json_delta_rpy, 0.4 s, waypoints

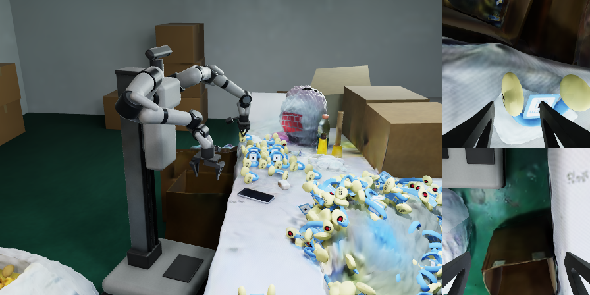R 293 -169 135, -3 2 -100, 100 2 -3, 89. L 191 649 62, -12 20 -97, -46 86 24, 43. Camera 881 -1586 820, -33 88 -34, 94 35 0

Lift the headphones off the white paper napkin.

{"left": {"position": {"x": -0.7, "y": 3.6, "z": -25.1}, "rotation": {"roll": 0.1, "pitch": -0.5, "yaw": 0.0}, "grip": 0.49}}
